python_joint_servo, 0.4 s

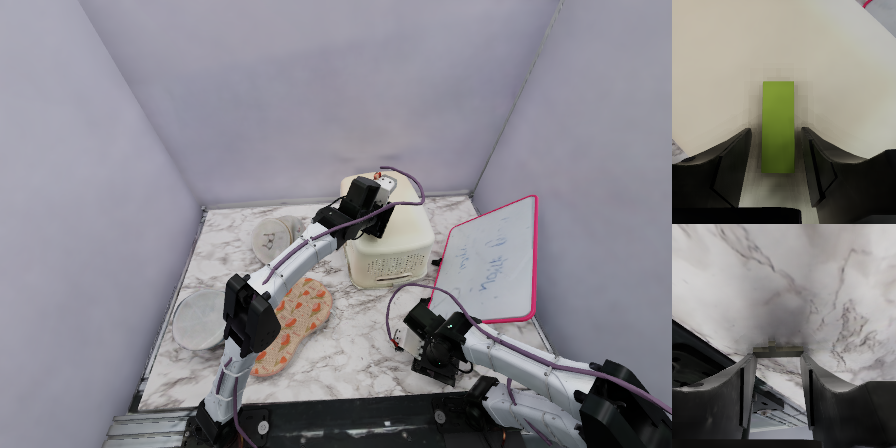R joints 38 65 29 -54 2 -28, 97 -255 13, 0 -3 -100, 90 -43 1, 43. L joints -45 128 128 -32 -4 -3, 456 -110 217, 65 -53 -54, -63 -78 0, 50. Camera -66 15 822, 65 -1 -76, -5 -100 -3
right.servo_j([0.660, 1.131, 0.499, -0.942, 0.035, -0.482])
right.gripper.move(0.043)
left.servo_j([-0.780, 2.239, 2.241, -0.567, -0.065, -0.049])
left.gripper.move(0.050)

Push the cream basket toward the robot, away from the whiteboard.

right.servo_j([0.655, 1.132, 0.515, -0.971, 0.013, -0.494])
right.gripper.move(0.000)
left.servo_j([-0.778, 2.211, 2.274, -0.656, -0.050, -0.044])
